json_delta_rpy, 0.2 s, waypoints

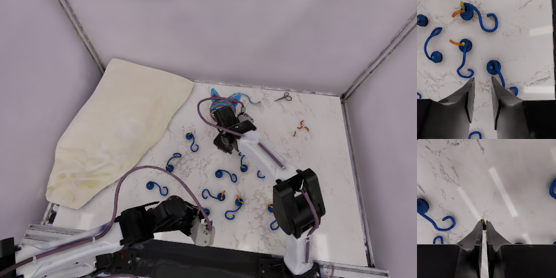R 419 -61 60, 40 6 -92, -51 -82 -27, 5. L 155 -4 104, 18 -75 -64, -91 12 -39, 22. Camera 54 -30 864, 44 2 -90, 6 -100 1

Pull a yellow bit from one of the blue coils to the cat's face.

{"right": {"position": {"x": 46.9, "y": -7.4, "z": -15.2}, "rotation": {"roll": 0.0, "pitch": -7.9, "yaw": -2.5}, "grip": 0.00}, "left": {"position": {"x": 3.0, "y": -9.2, "z": -0.4}, "rotation": {"roll": 0.0, "pitch": 0.5, "yaw": -5.5}, "grip": 0.26}}
